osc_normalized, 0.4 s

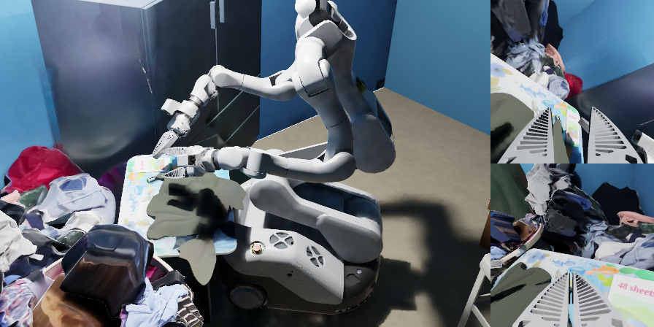R 551 90 108, 45 72 -52, 66 -66 -35, 4. L 471 236 175, 84 -36 -39, 13 -58 81, 70. Base. Camera -24 1771 1263, 12 -82 -56, -99 -14 0

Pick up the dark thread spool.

[-0.067, -0.022, -0.158, -0.285, -0.039, 0.024, 0.76, 0.000, -0.001, 0.002, 0.000, 0.000, 0.000, -0.16, 0.000, 0.000, 0.000]
